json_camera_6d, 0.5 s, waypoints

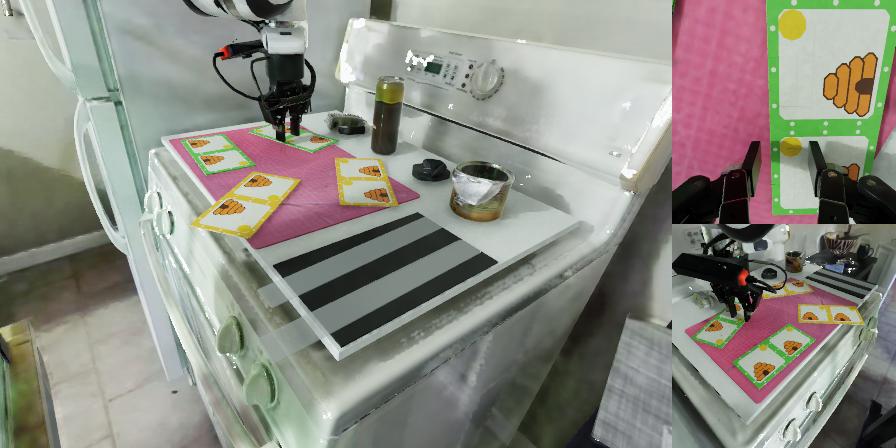R -103 -194 801, -3 83 56, 58 -44 68, 42. Camera 348, 4 -84 -54
{"arm": {"position": [-0.103, -0.194, 0.801], "rotation": [-0.811, -0.344, 0.473, 0.584, -0.439, 0.683], "gripper": 0.042}}

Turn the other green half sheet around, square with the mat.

{"arm": {"position": [-0.104, -0.177, 0.810], "rotation": [-0.814, -0.340, 0.470, 0.580, -0.434, 0.690], "gripper": 0.042}}
